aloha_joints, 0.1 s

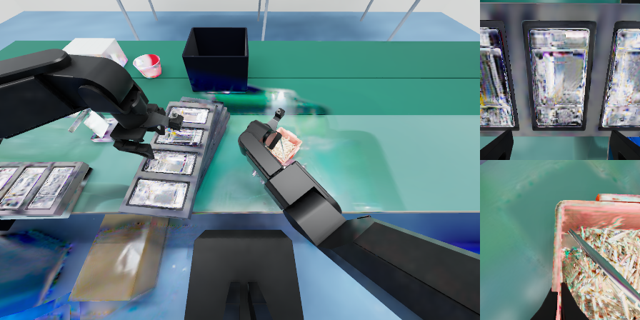R joints -27 -7 35 -66 0 -76 62, 613 -110 65, 47 -41 -78, -66 -75 0, 2. L joints 68 -58 -77 109 76 -45 -88, 454 249 244, 0 0 -100, -100 9 0, 76. Torso joints 60. Base. Camera 217 23 573, 49 0 -87, 0 -100 0
[1.190, -1.004, -1.347, 1.898, 1.325, -0.782, -1.529, 0.76, -0.480, -0.130, 0.616, -1.146, -0.002, -1.331, 1.074, 0.02, 0.060, 0.000, 0.000, 0.000]

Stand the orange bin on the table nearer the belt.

[1.190, -1.004, -1.347, 1.898, 1.325, -0.782, -1.529, 0.76, -0.499, -0.119, 0.619, -1.149, 0.012, -1.329, 1.069, 0.00, 0.060, 0.000, 0.000, 0.000]
